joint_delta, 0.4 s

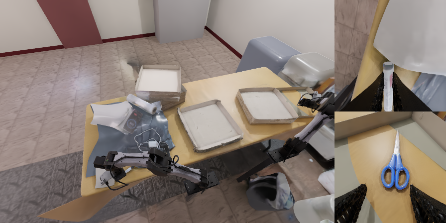R joints -65 133 95 -9 -21 -18, 299 -818 37, 58 -42 -69, -62 -79 -4, 76. L joints 67 145 129 -68 -5 -44, 188 784 17, -5 11 -99, 94 35 -1, 15. Camera -122 567 950, 60 -18 -78, -30 -95 0

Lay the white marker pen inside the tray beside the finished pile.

R483394510405429428501 L493443488456501510485
